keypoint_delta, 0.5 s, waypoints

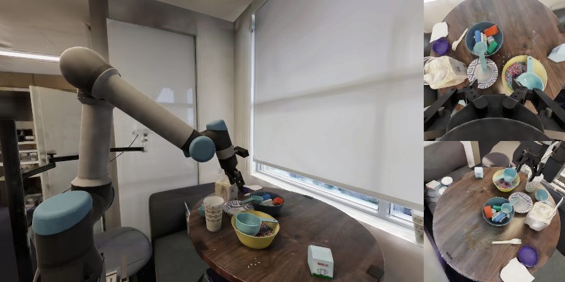R 107 263 691, 32 93 16, 30 6 -95, 85. Camera 430, 0 9 100, 100 1 0

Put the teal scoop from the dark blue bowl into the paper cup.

R517591549503491512550477533
